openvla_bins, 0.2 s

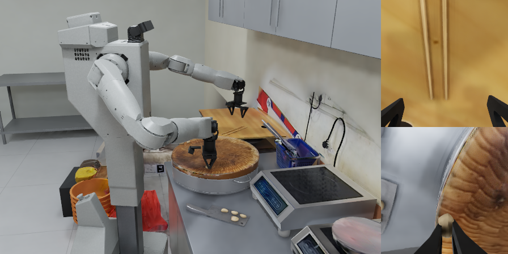R 93 194 1724, 0 94 35, -1 -35 94, 10. L 320 -83 2369, -1 95 31, -68 -23 69, 89. Camera 935, 0 -94 -34

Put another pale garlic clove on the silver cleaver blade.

136 140 110 128 137 131 0 128 128 128 128 128 128 255
